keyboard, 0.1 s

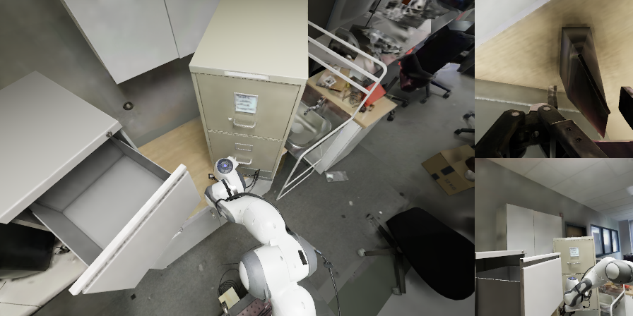R -93 1057 487, -12 95 28, -99 -10 -10, 57. Camera 1178, 0 86 51, 100 0 0

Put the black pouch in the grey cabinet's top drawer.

> a1 f6 w2 x1
